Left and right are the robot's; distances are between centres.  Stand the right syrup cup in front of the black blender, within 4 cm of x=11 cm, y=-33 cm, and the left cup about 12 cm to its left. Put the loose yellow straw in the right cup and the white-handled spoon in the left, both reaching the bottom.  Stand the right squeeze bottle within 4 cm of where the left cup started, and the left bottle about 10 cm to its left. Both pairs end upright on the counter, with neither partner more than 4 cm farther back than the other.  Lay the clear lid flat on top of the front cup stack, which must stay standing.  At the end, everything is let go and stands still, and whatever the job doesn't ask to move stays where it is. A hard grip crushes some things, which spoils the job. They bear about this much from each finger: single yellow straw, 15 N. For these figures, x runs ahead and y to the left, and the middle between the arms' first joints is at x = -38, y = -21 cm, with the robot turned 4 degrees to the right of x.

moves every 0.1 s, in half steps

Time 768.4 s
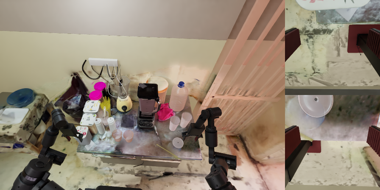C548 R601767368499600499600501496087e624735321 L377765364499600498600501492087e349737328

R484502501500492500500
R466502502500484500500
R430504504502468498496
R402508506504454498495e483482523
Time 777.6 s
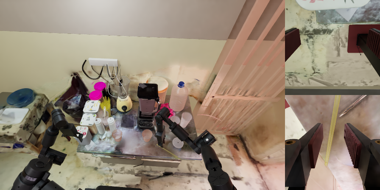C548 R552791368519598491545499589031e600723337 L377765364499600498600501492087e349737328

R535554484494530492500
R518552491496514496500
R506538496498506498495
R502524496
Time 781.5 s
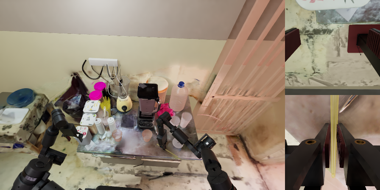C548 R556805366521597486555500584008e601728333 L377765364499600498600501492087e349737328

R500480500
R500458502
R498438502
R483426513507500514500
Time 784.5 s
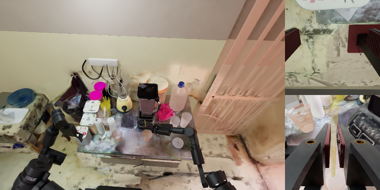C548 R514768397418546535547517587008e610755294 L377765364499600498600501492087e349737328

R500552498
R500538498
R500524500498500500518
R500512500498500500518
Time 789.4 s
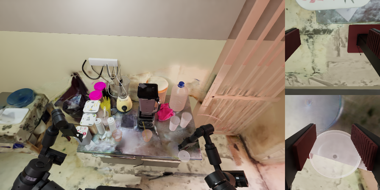C548 R593799363492599508597506524050e635745295 L377765364499600498600501492087e349737328

R516482469513532543500
R524490457513536549495
R526492456513536551495
R526492456513538551494
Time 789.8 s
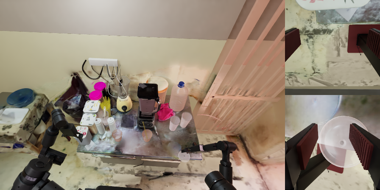C548 R597795355459588525591542503045e631753263 L377765364499600498600501492087e349737328

R524492459513538551500
R522490459513540553500e442498369
R522490459511540553500e443488381
R526494456511538553500
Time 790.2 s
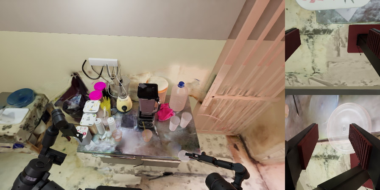C548 R600793348441567544571570488044e621753240 L377765364499600498600501492087e349737328

R524496459513538553500
R524502459513538553494e438484431
R524506461513538553494e450480441
R520522463515534551494
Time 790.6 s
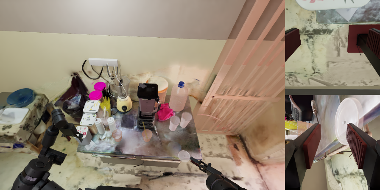C548 R606793340436533569532594484037e606751226 L377765364499600498600501492087e349737328

R516532469517534547500
R509544483520530539500e466508508
R506554494526526531500e488514527
R502546498517518521500
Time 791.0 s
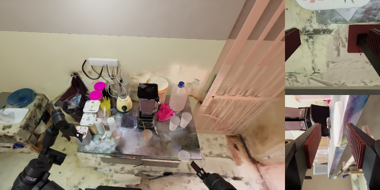C548 R609803336447506584505600496037e599753229 L377765364499600498600501492087e349737328

R500530502511512515500
R498514502506506508500
R500504502
Re506496494
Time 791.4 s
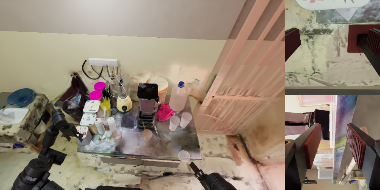C548 R608806336450500586500600500037e599755233 L377765364499600498600501492087e349737328

Re506496492
hold
hold
hold
R496500504
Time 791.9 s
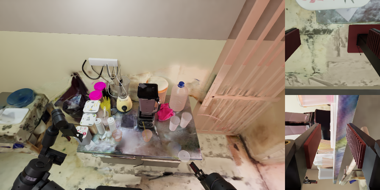C548 R608806336450500586500600500037e599755232 L377765364499600498600501492087e349737328

R492500506
R489498515498498498495
R485498521498498498495e503494490
R483498521500500500493e505494490
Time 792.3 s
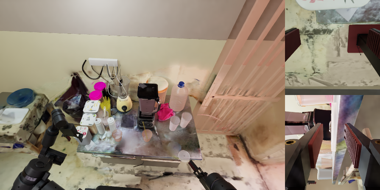C548 R606805340449501586501600500031e599755231 L377765364499600498600501492087e349737328

R485498519
R491498513500500500470
R494500508500500500473
R496500504500500500485
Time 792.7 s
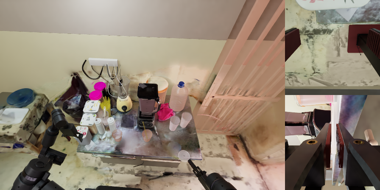C548 R605805342449501586501600500007e599754231 L377765364499600498600501492087e349737328

R498500502500500500494e512496493
R500500500500500500494e512496491
R498500498500500500494
hold
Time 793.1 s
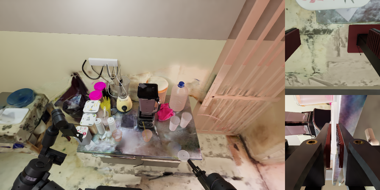C548 R604805342449501586501600500007e599754230 L377765364499600498600501492087e349737328

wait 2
R500492502
R500484502
R499466512500498500494
R497452520e512484471
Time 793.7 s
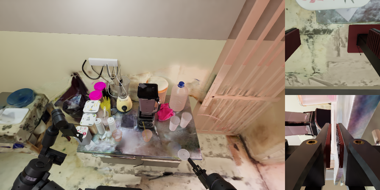C548 R604801344449501586501600499007e599753228 L377765364499600498600501492087e349737328

R490436541498494496494e524482471
R483430557494490496494
R482424571496488492494
R481418579498486492494
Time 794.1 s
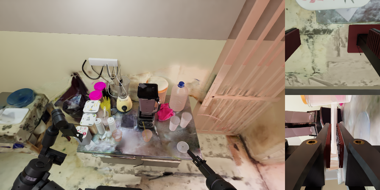C548 R601787355444505583502600496007e604751225 L377765364499600498600501492087e349737328

R479418581496484492494e572498524
R479418581495484490494e578498536
R479418583497484490494
R479420583496486492494
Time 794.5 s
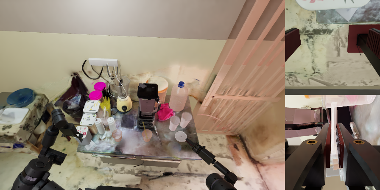C548 R597771372436511576507599492007e619751233 L377765364499600498600501492087e349737328

R479422583496486492494
R479426585497486490494
R479448595498486492494
R480468603498486492494
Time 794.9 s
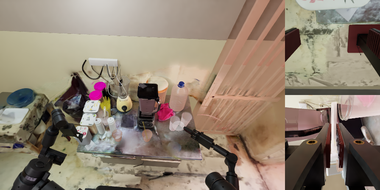C548 R593756393429517568513598488007e637749254 L377765364499600498600501492087e349737328

R482486603496486492494
R482500601496488494494e516490631
R486504573498492496494e498496596
R491500549498494498494
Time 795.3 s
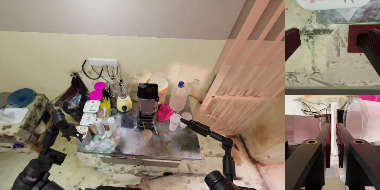C548 R590756411425522563517598487007e641747276 L377765364499600498600501492087e349737328

R495498522
R498498508
hold
hold
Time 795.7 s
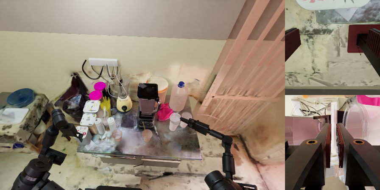C548 R590756413425523562518597486007e642746279 L377765364499600498600501492087e349737328

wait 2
R498506500
R498514502
R500518504
R500522502
